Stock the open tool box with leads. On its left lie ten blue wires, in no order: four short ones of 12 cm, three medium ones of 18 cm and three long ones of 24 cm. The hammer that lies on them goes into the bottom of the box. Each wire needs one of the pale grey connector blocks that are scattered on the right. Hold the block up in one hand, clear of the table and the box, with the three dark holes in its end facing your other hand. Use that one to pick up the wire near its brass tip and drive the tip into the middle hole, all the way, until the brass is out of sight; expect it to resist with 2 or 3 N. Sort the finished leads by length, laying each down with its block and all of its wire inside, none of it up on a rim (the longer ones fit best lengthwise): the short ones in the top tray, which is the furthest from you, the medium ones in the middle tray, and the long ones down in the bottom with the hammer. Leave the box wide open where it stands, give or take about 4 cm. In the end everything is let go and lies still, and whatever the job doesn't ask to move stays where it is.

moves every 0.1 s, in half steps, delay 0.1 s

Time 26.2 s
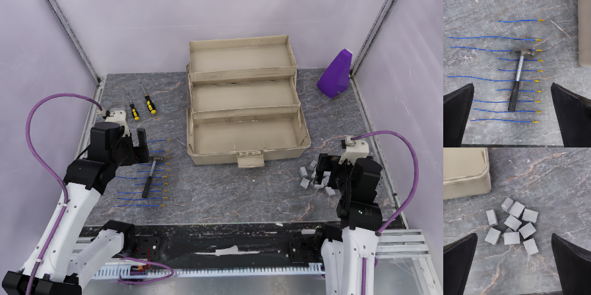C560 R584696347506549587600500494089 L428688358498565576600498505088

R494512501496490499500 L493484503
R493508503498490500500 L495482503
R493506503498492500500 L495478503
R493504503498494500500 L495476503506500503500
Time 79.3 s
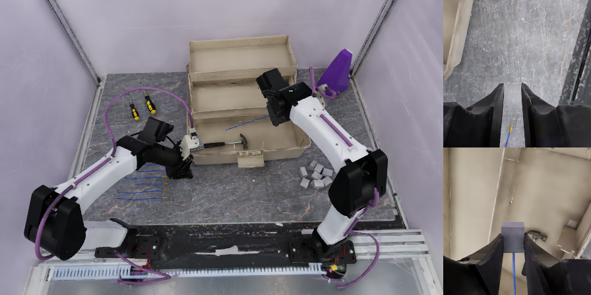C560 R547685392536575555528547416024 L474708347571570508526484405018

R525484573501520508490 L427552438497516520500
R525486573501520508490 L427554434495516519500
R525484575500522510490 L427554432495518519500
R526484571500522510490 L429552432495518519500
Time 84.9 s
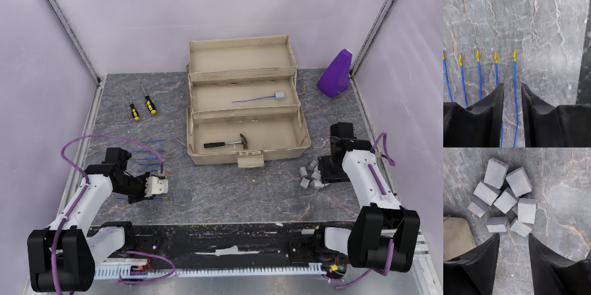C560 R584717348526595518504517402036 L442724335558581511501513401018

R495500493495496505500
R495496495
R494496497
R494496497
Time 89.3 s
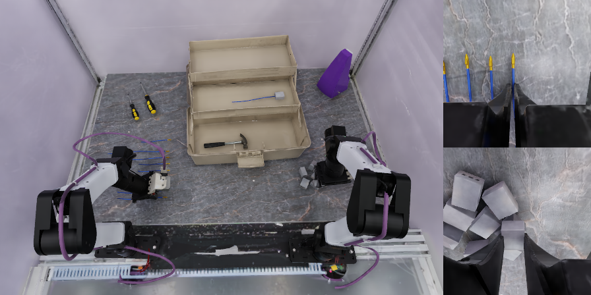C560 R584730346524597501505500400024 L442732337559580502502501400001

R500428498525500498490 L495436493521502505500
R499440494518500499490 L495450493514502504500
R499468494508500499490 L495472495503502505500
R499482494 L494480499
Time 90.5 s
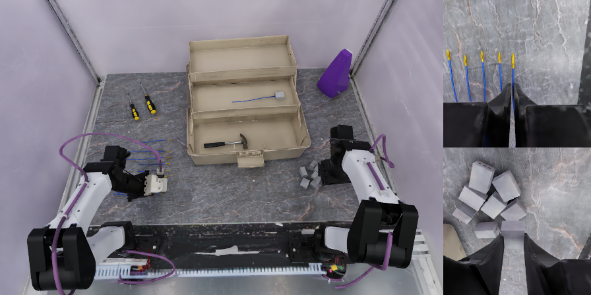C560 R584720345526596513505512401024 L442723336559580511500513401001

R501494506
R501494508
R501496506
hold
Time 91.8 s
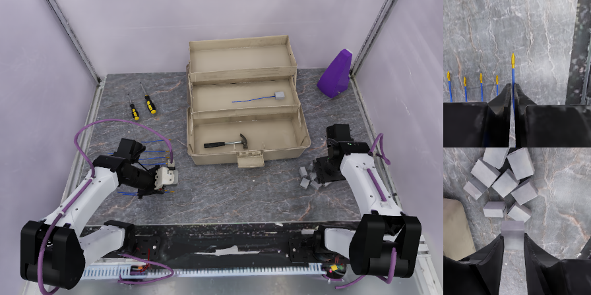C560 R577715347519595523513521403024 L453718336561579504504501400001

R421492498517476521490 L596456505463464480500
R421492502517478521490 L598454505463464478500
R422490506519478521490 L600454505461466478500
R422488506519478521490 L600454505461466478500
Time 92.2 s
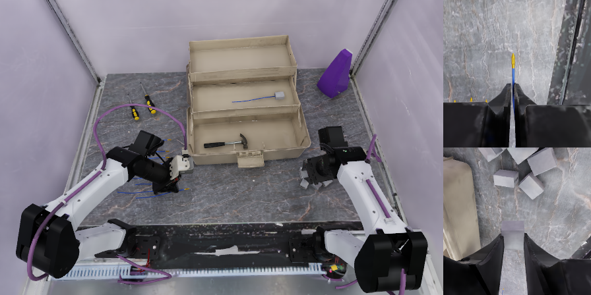C560 R568711348510594534522531408024 L465713336565576499516485402001

R422488508521478519490 L602452506461468480500
R422486508521478519490 L603450504461470480500
R422486510524478518490 L605448504461470480500
R425486511524478516490 L605448504461472480500
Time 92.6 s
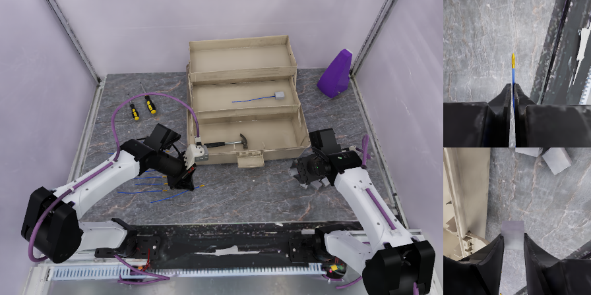C560 R557707349499589545531543415024 L480707336569572493528465411001

R427486513526480514490 L603448504459472479500
R429484515528480514490 L605446504459474479500
R429482517528482512490 L605446504459474479500
R430480520530482513490 L607444502458476481500
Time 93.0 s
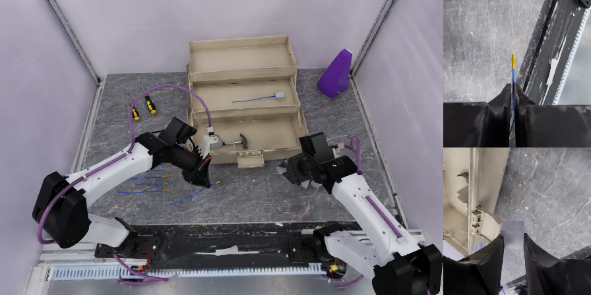C560 R548703349489584553537553424024 L491703336573568489535450421001

R447486518525488510490 L587452501468480483500
R455488519523490508490 L588454509470482483500
R461486518521492507490 L585458513474484484500
R461486516521492507490 L590460518476488484500
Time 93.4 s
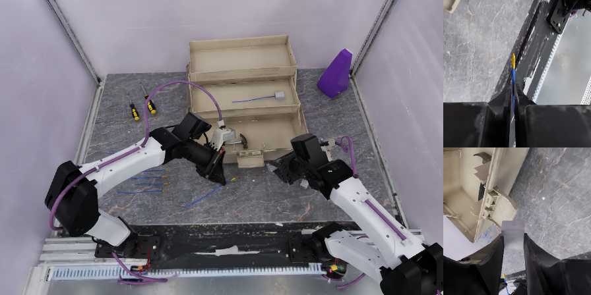C560 R540700351482578561541562433024 L503698336576563486540437433001

R468492513517494507490 L573466513482492485500
R478494513516496504490 L560472515488494488500
R482498511512498504490 L550478520494494489500
R486500510510498503490 L549480522498496490500
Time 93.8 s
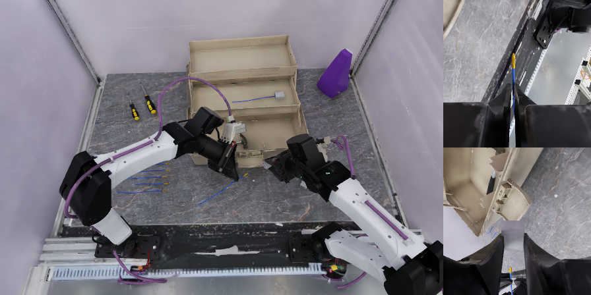C560 R537697352479573565542566438024 L512696339578561485542431441001

R485500508508498503490 L544486519500498490500
R487500508508498503490 L540486516501498492500
R485500508508498503490 L534486515501498492500
R486498510507498505490 L532484517503498492500
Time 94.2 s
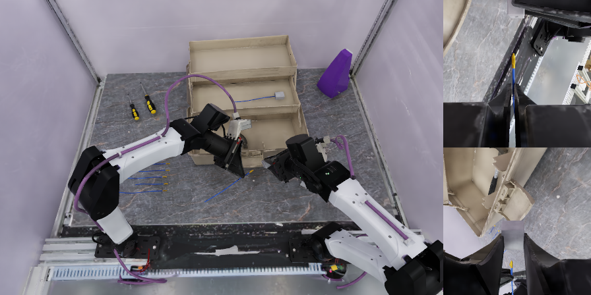C560 R536697352480573566542567439024 L516696341578560484542430443001

R484496510507498505490 L527488520503498492500
R486496510507498505490 L523490520503498494500
R486498510507498505490 L520492517503498494500
R487498508507498505490 L514492514503498494500
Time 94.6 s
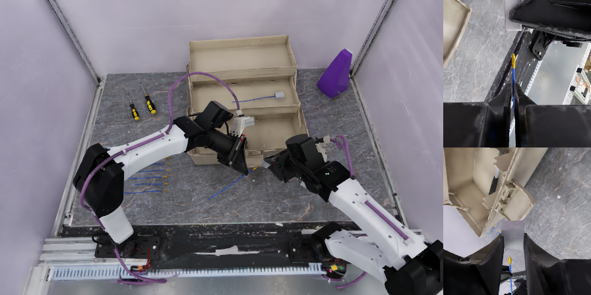C560 R536697352479572566542567439024 L518695343579560485542430443001

R487498508507498505490 L510492512503496494500
R487498508507498505490 L508492511503498494500
R489500506506498503490 L511492510503498496500
R493504503 L511492510503498494500
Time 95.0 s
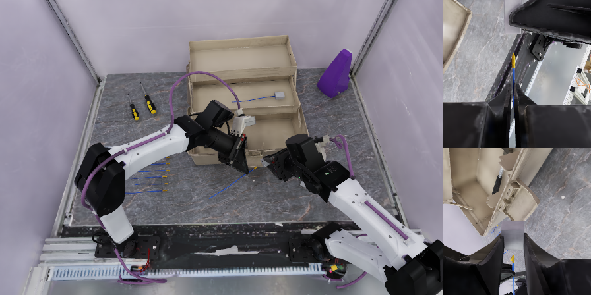C560 R535696353478571567541569441024 L519695343579560485542430443001

R496504501 L511492510
R500504500 L507494509
L509494507
L509494505
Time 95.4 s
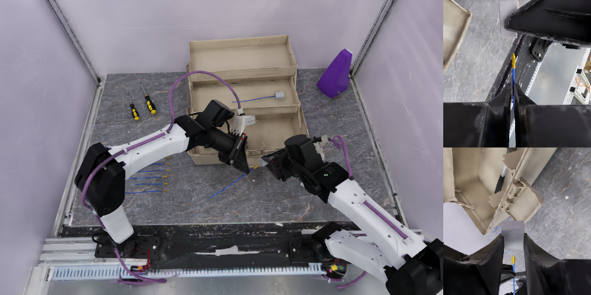C560 R534696354477569568541571442024 L519695344579559485542430442001

L507496505
L503498505
hold
hold
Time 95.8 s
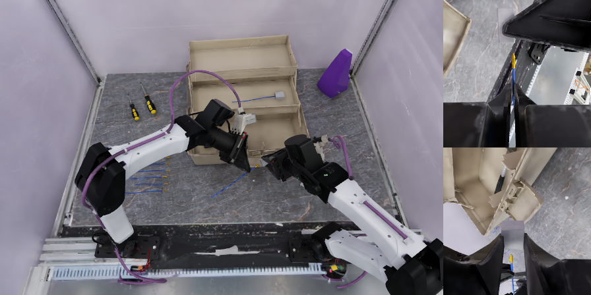C560 R534696354477569568541571442024 L520694345580558486541430442001

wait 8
L498504500
L495508503
L499508504
L505508507
L503506507
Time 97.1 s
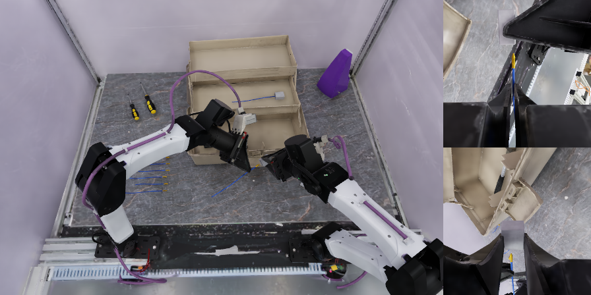C560 R534696353477570568541570442024 L520694345580558486541429442001

L503500505
L503492505
L503490505
L503490505
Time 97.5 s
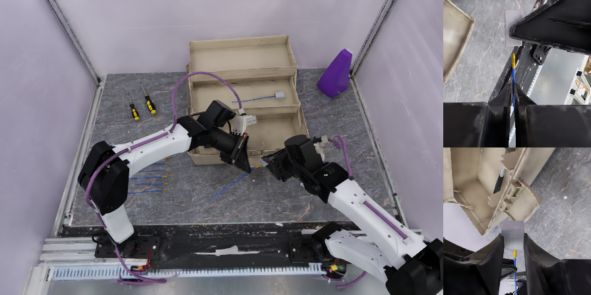C560 R535697353478570568541570442024 L520696345580559485542429443001

L503490505
L503490505
L501490504
L502492502
L500496502
L500496502
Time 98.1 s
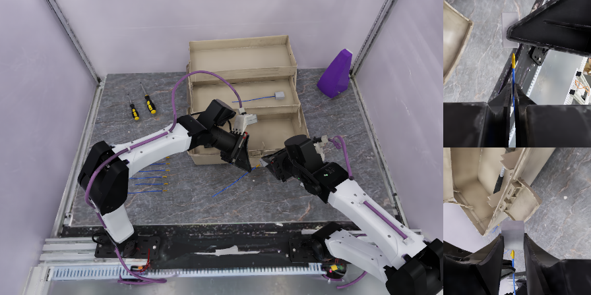C560 R535697353478570568541570442024 L521695345580558485541429442001

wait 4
L502500502
L504502503
L504502503
L502502502
L502504502
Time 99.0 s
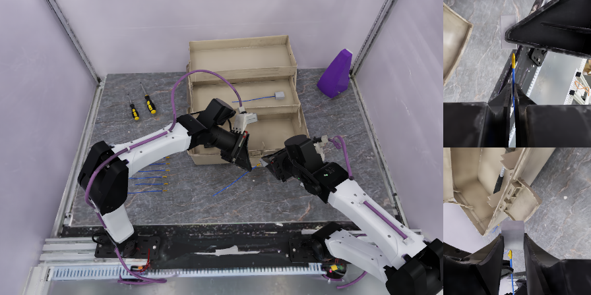C560 R535697353478570568541570442024 L521694346581558486540429442002

L502506502
L502506500
L500506500
hold
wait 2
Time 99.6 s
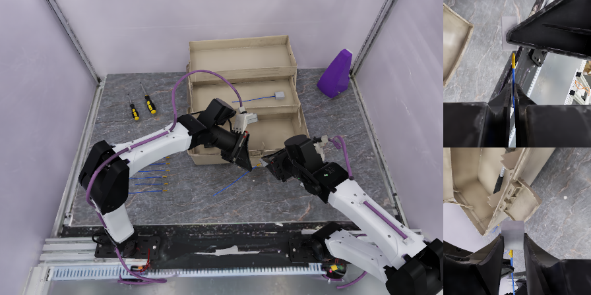C560 R535697353478570568541570442024 L521695346580558486541429442002

L502502500
L502504500
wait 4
R496500499500498500490
R492500497500496500490
R489500494
R485500492500494502490
R487500492500494502490 L504500503
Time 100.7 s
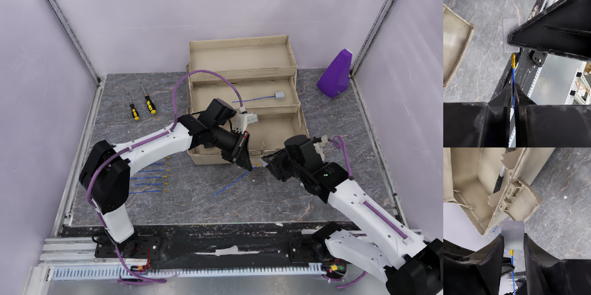C560 R534697353477570568542570442024 L521695346580558486540429442002

R491500495 L507500505
R491500495 L511500508
R490500497 L515498510
R491500495 L515496510
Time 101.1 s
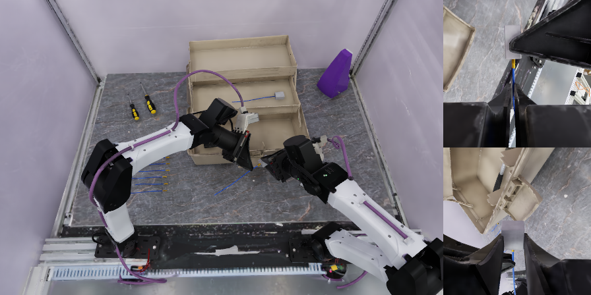C560 R534697353477570568542570442024 L522696347580558485540429442002

R491500495 L514496512
R491500495 L514496514
R489500494500494502490 L512494514
R489500492500494502490 L510494512
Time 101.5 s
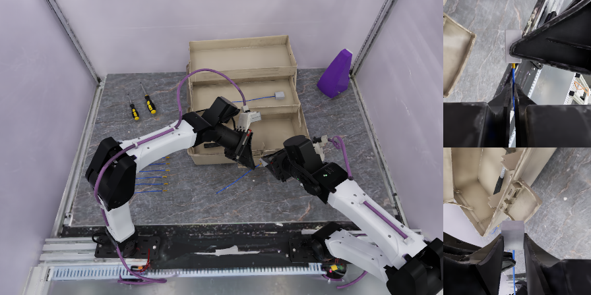C560 R535697353479569569542570442024 L524696348580558484540428443002

R487500492497494504490 L508494511
R489498494497494504490 L508494513504496499500
R491498495499494504490 L510494514506496499500
R492498497 L510494514506496499500
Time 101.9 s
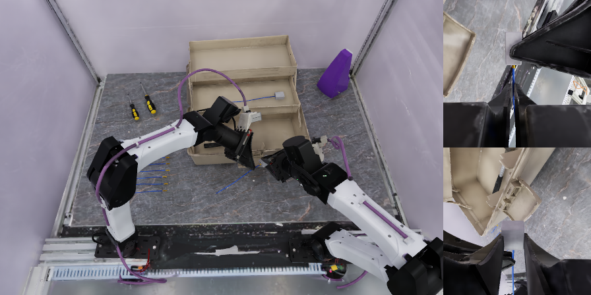C560 R534697353478570568542570442024 L524696348580558483541428444002

R496498499 L508494513506496499500
L506494511506496499500
L506494511506496499500
L506494511504496499500
L507494509
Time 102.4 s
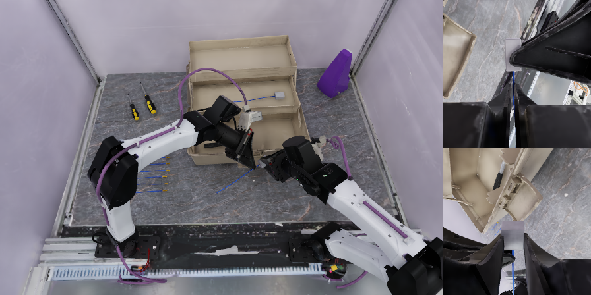C560 R533697353476570568542570443024 L524696348580558484541428443002

L505494509
L505496507
L505496507
L503496507
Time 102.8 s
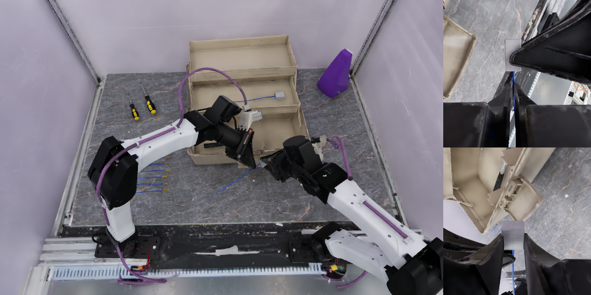C560 R533697353477569568542570443024 L524696348579559485542429443002

L503496507
L503496507
L503496507
L503496505
L503496505
L505496505
L503496505
L504496503
L504496503
L504496503
L503496505
L503496505
R498500498 L503496505505500497521
L504496503505500497521
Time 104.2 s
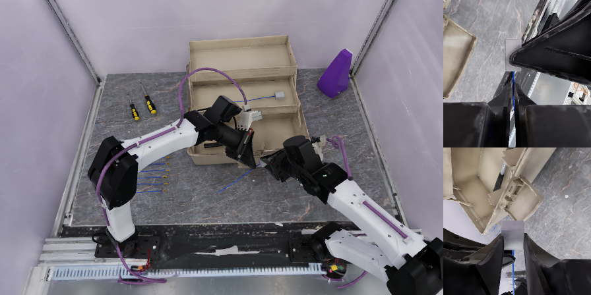C560 R533697353476569568543570443024 L524696349580559485542429444003

R496500497 L504496503502502498518
R508502503 L494504485493504503500
R508502503 L492502485493504503500
R506502503 L494502485493504503500
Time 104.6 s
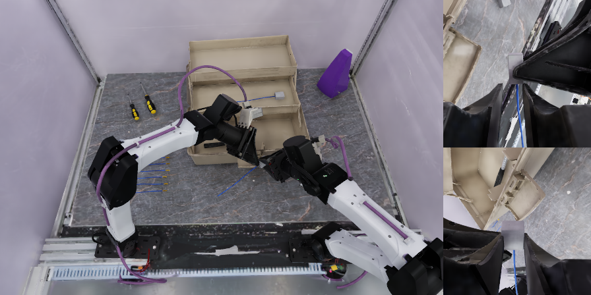C560 R532696352474569567542571444024 L526695351581558489542431441021

R506502503 L494502485493504503500
R506502503 L474482496494504501500
R506502503 L457460505496504499500
R506502503 L452456507
R509502505501506496490 L426480497499506506500
R511502506501506496490 L403506475500510512500
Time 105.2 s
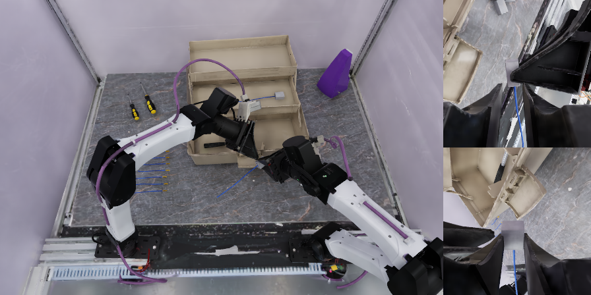C560 R531696352472569567543571444024 L524690355583555491540431439021

R511502506501506496490 L401520458500512516500
R513502508501508496490 L392542449503514519500
R513500510501508496490 L391560447505516523500
R510498512499506496490 L385576444508518526500
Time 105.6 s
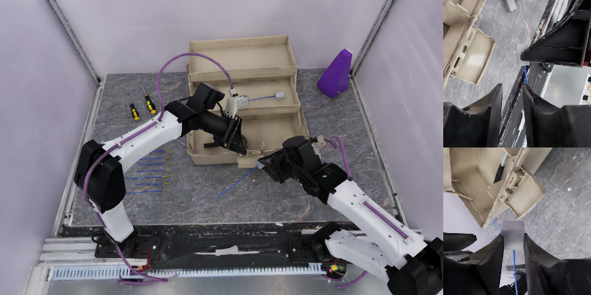C560 R532696352473569567543571444024 L514688357582557494539437433021

R513490536494510497490 L381576447512518524500
R513478561492514497490 L378574449516520525500
R512460581492518499490 L380570451519520523500
R508448592496518501490 L382568452521520523500
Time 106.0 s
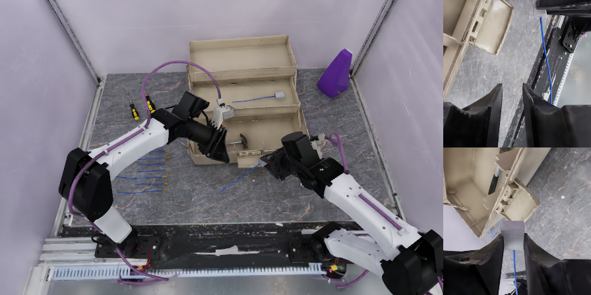C560 R534698356479574564542566438024 L502695354579561496537447424021

R510448591496518501490 L383574448518522525500
R512454591494520501490 L381576445516522527500
R516460592492522501490 L381576445516522527500
R519462590492524499490 L381578443514522526500
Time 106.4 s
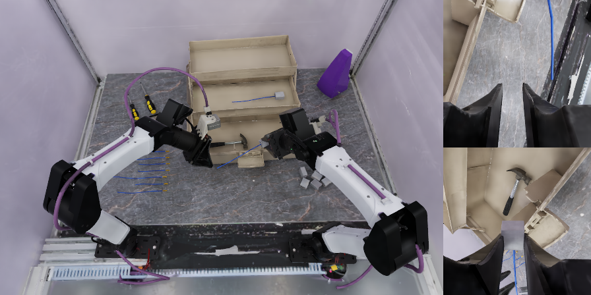C560 R535694370487577563538562431024 L489700353576565501533463413021

R523462588492526497490 L384576442514524526500
R523462590492528497490 L394570441510522524496
R524462591492528497490 L402568438507522523500
R527466587492528497490 L410566438503520523500
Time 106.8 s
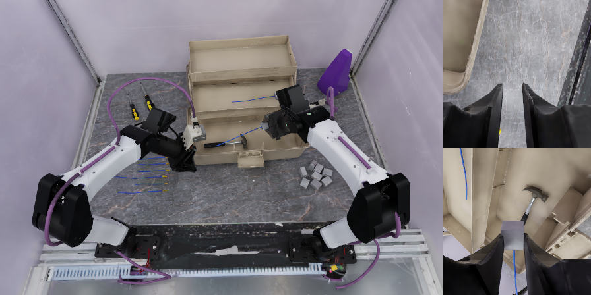C560 R537690384495580560532558425024 L476705353572569506529479407020

R529468585493530495490 L417564437499520522500
R531468586491530495490 L421562435497518522500
R530468581491530493490 L425560432495518519500
R532472582491530493490 L426560430495516519500
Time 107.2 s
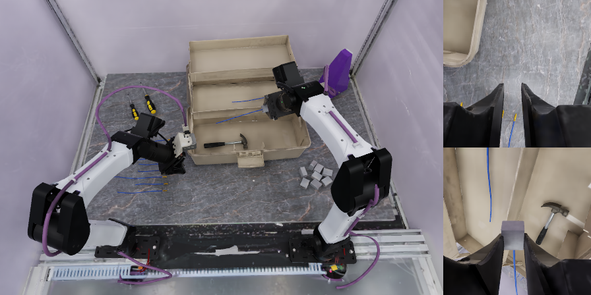C560 R538686399503582557525555420024 L467709352569572510523491403018

R537476578491532493490 L426560428493516519500
R535478572491530493490 L430560429491516519500
R536504568485530490490 L426562428493518519500
R536530558480528487490 L422566425493520519500
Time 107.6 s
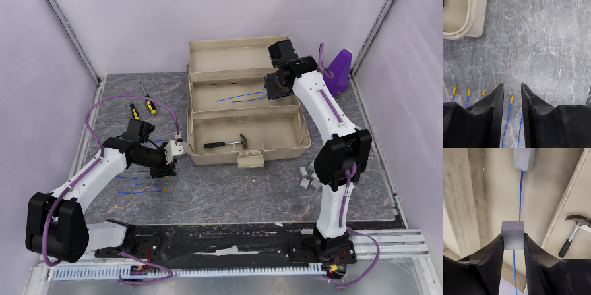C560 R540683413512583554517552417024 L459712352566574513519501402018

R531536533481522489490 L437558424489518517500
R527552508479516491490 L445554425488518514500
R526552488479512491490 L455550426486518514500
R519534495487510494490 L455550426486514512500
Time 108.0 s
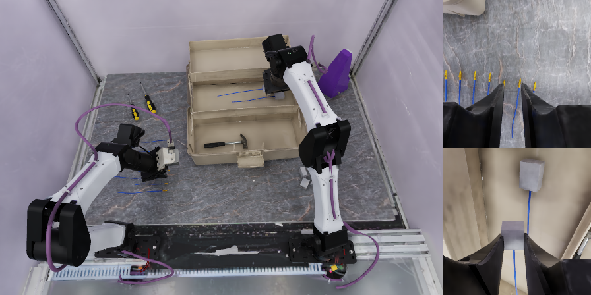C560 R541691420519587545514543411024 L451715351563576516513510401018

R516530504491508495490 L459548425482512511500
R512528504492506497490 L465546424482512509500
R510522502494506497490 L469546424480512509500
R510514502496506497490 L471546425481512507500
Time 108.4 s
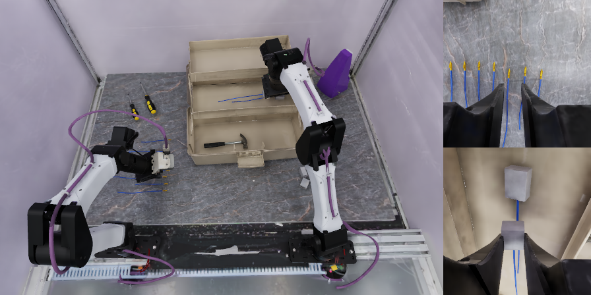C560 R542697420521589540514538408024 L447717352560578518509516402018

R510510502498506498490 L475544423477510507500
R508512501496506497490 L477542424477510507500
R508512501496504497490 L479542424477510507500
R508514501496504497490 L478544422477508507500
